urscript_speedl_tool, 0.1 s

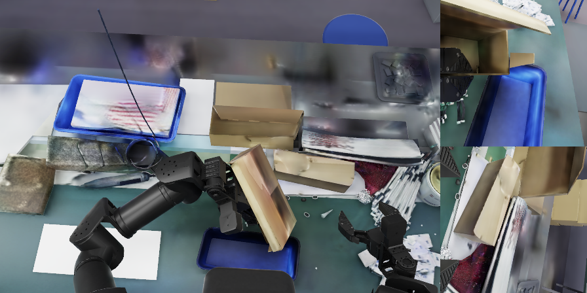R 404 1112 314, -17 58 80, 97 -3 23, 108. L 130 1140 284, 58 80 -15, -82 56 -13, 3. Camera 1284, 1 91 41, 100 -1 0

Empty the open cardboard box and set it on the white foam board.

speedl(in_tool([0.000, 0.000, 0.000, 0.00, 0.00, 0.00]), a=5) # right
rq_move(0) # right
speedl(in_tool([0.018, -0.002, 0.004, -0.09, -0.01, 0.71]), a=5) # left
rq_move(255) # left
